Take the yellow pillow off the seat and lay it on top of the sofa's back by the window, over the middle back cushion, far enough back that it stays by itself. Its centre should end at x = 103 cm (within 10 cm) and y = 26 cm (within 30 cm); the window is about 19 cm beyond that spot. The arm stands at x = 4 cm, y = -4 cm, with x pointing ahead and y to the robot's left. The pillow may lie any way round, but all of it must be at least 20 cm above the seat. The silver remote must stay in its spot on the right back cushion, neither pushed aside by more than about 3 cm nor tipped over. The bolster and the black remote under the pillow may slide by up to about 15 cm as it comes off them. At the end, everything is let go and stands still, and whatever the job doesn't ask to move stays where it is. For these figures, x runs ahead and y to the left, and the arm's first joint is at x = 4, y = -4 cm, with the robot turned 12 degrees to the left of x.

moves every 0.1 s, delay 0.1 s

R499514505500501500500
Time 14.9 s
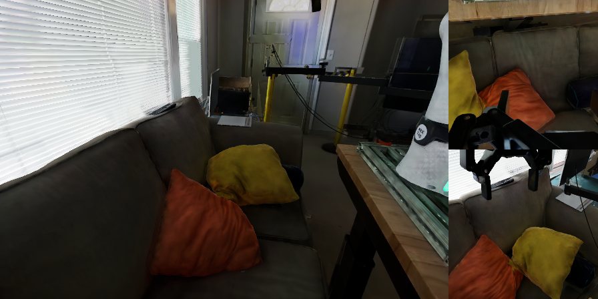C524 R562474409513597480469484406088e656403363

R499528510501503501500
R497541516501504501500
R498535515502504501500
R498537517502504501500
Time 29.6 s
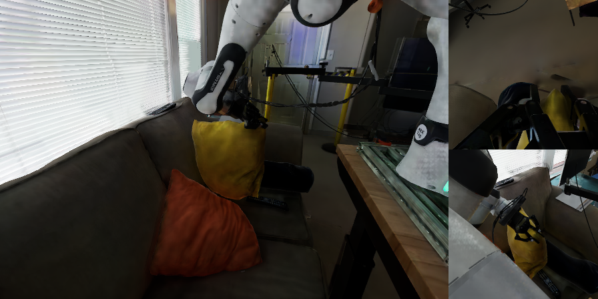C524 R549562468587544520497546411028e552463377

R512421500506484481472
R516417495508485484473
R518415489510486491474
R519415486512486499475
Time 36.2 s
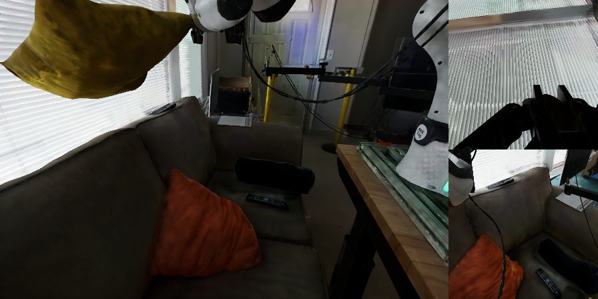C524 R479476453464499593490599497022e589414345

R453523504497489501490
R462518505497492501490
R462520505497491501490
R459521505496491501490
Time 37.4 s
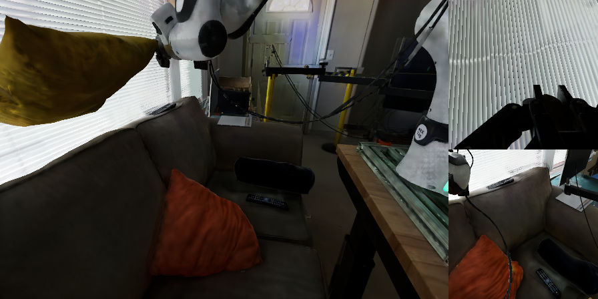C524 R448494453441501581490599491022e567432349

R456525505495490500490
R466519506495493500490
R466523508494493498490
R465526509494493497490
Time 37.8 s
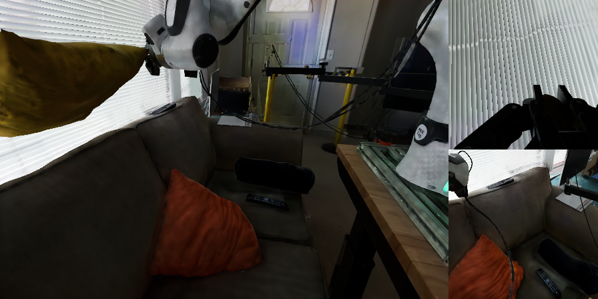C524 R437500453434502575490599489022e562439353

R461530509493492496490
R470523509494494497490
R471526511493494496490
R470529511493494495490
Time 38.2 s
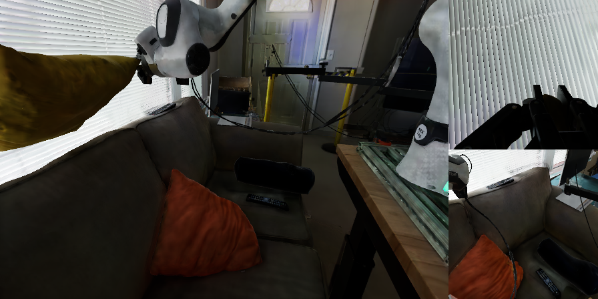C524 R429508454430506571493599486022e557446359

R467534511492494494490
R473526510493495495490
R474526511494495495490
R475525509495495494490
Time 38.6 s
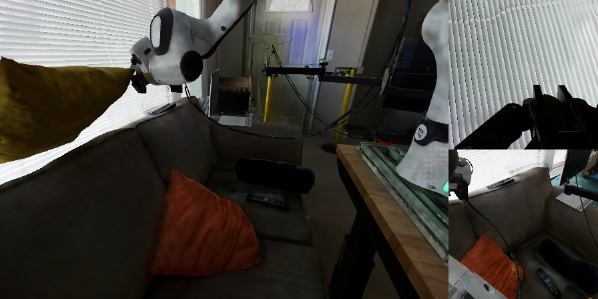C524 R421517456427511567498598481022e553454366

R475524508495495494490
R478521508495496494490
R482516507495497495490
R484513506496497496490
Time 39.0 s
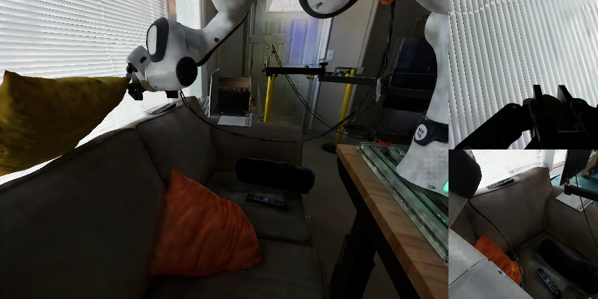C524 R416525458425516564502598478022e551462373

R486510504496497496490
R488509502496497496490
R490509502496498496490
R491510502496498496490
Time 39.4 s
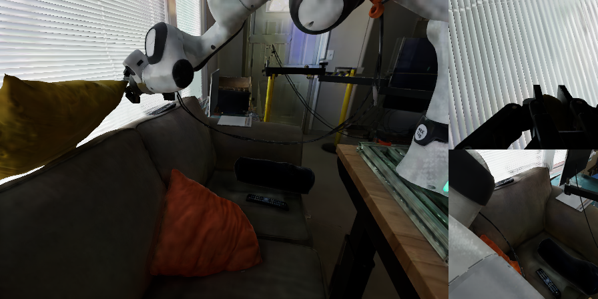C524 R412527459424518563503597477022e551468378

R492511502496498495490
R492511501496497495490
R493510500497497496490
R495508498498497496490
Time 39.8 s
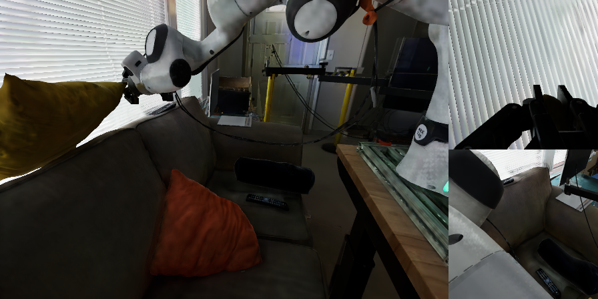C524 R411529460424520562505597475022e551471382

R496507497498497496490
R497506496498498496490
R497506496498498496490
R498506496498498496490
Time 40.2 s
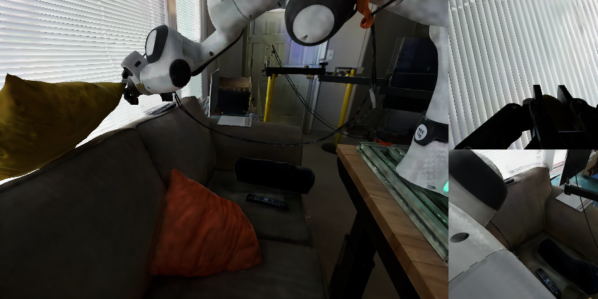C524 R410529461424520562505597475022e551472384

R498506497499498497490
R499505497499498497490
R500504497
R500503498
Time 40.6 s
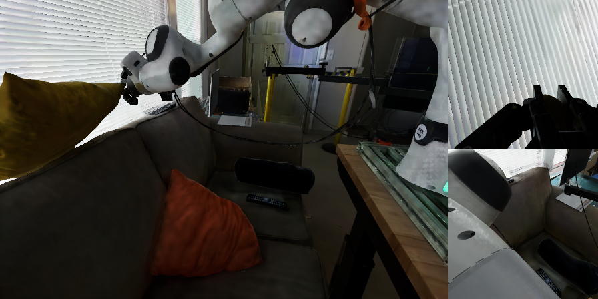C524 R410530460424522561507596474022e551473385

R501502498
R501502499
R501502500
R501501500
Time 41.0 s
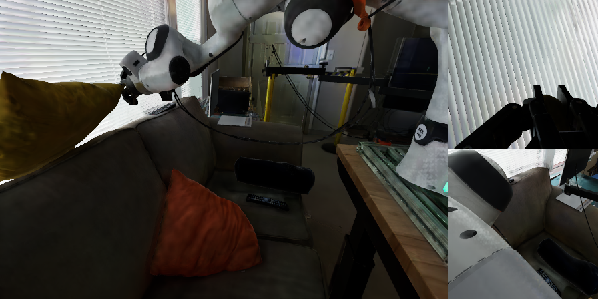C524 R409530460424523560508596473022e551473386

hold
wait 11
R501501500500500500540
R501501500500500500540
R501501500500500500540
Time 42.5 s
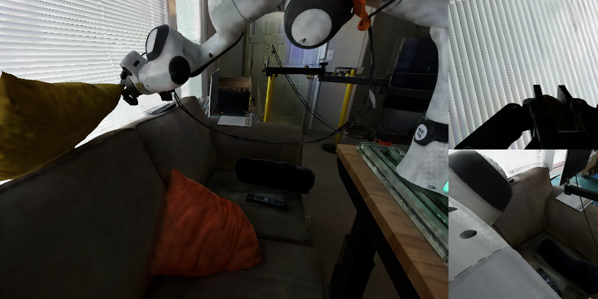C524 R409531459423524560509596473026e551473386

R501499501500501501540
R501497502500501501540
R501496502501501501540
R501496502501501501531
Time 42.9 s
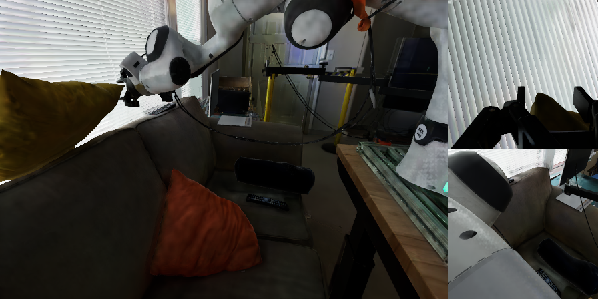C524 R410532459424524560509596473060e551474385

R501496502501501501523
R501496502501501501514
R500496502501501501505
R500496501
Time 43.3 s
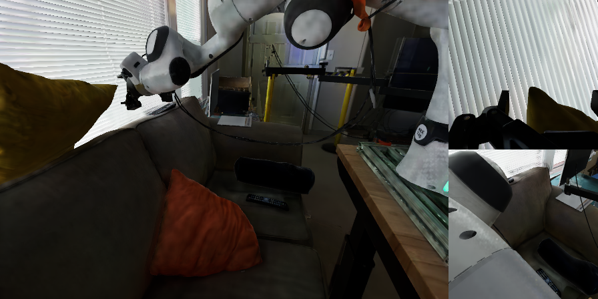C524 R410532459424524560509596473088e551474385

R501497501
R501498500
hold
hold
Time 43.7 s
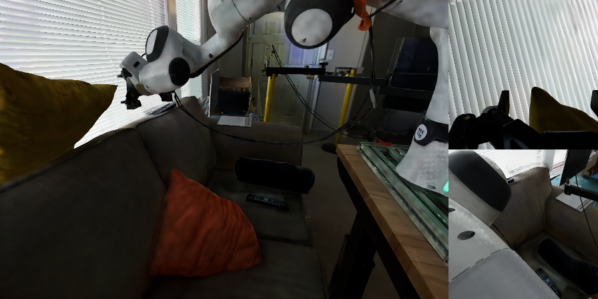C524 R410531460424523561509596474088e551473385

hold
hold
R514498496
R528496492
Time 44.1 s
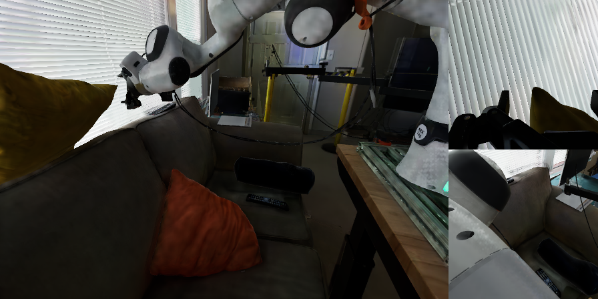C524 R410531460424523561508596474088e551472384

R538492488
R548481482
R556473479
R559461478497502499500
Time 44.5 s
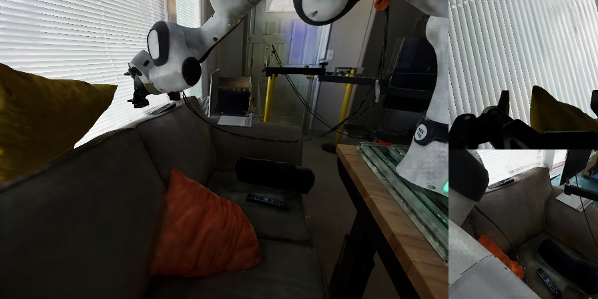C524 R418528457423521560508597476088e552461374

R558452478497502499500
R544462484
R530476491
R517489497
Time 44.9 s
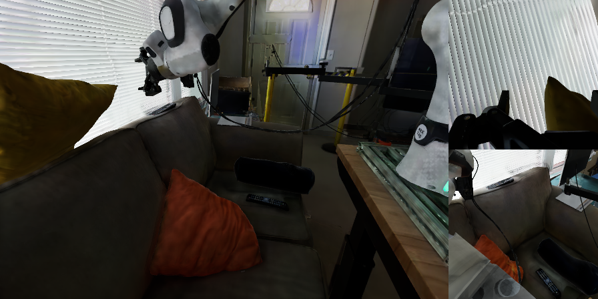C524 R431517451423524560509596473088e558443365

R507497502
R501499503
R497498503
R496496502
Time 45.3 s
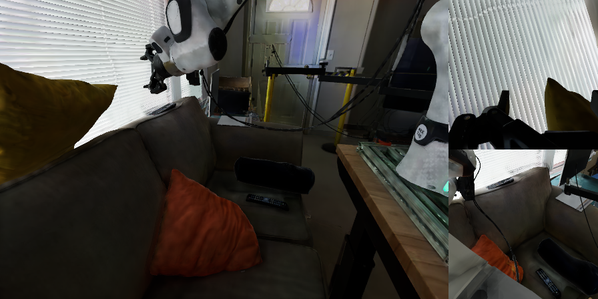C524 R435516451424524560508596472088e561438364

R496496502
R497497502
R497498502
R497498502
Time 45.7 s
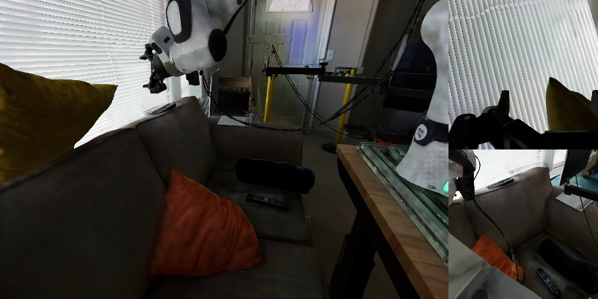C524 R435515451424523560508596473088e561438364

R498498502
R498499501
hold
hold
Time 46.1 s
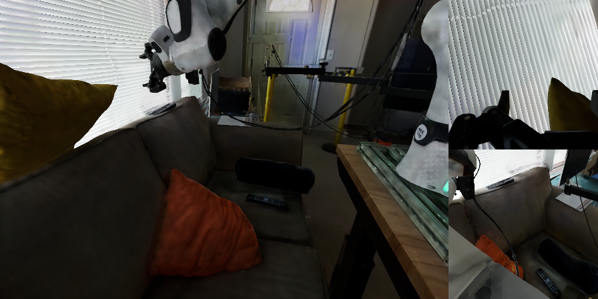C524 R434514451424523560508596474088e561438365

hold
hold
hold
hold
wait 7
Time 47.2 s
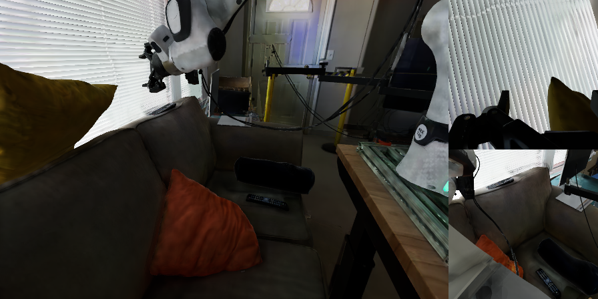C524 R434515451424523560508596474088e561438365

hold
hold
hold
hold
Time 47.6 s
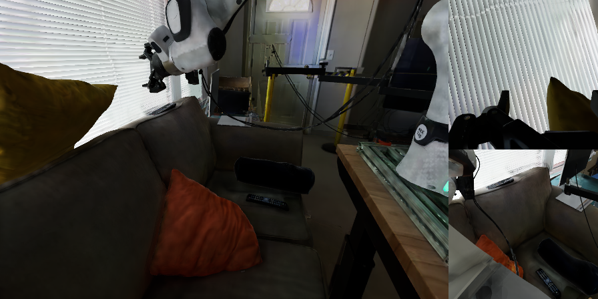C524 R434515451424523560509596473088e561438365

done
